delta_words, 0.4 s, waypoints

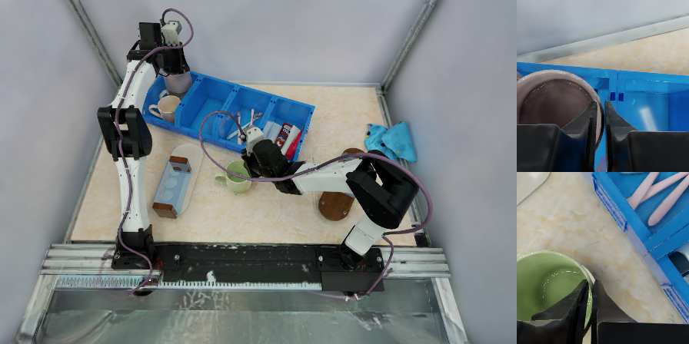R -24 788 478, -53 52 67, 80 6 59, 7. L -252 694 831, 34 54 77, 94 -16 -30, 7. Camera 874, 2 87 49, 100 -2 0

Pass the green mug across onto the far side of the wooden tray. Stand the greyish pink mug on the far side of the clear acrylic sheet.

R right 5 up 19 near 8 tipnear 2 tipright 3 close 7 L left 3 up 22 near 1 tipaway 1 tipright 1 close 7
